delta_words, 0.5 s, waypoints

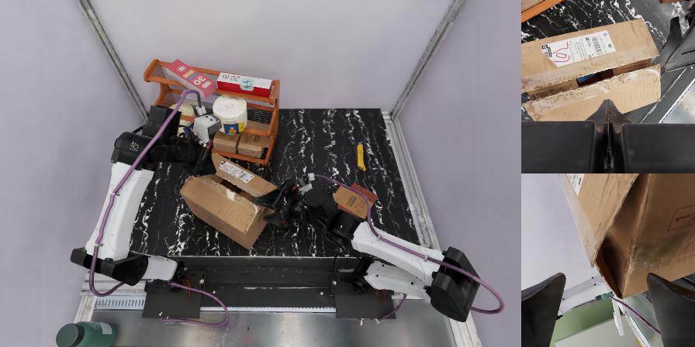R -7 763 335, -80 34 49, 29 94 -18, 89. L -145 643 404, 62 70 35, 66 -22 -72, 0. Camera 975, -2 86 51, 100 2 0

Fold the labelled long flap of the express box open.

R left 23 up 36 away 22 tipaway 2 cw 2 tipleft 4 open 1 L right 0 tipaway 0
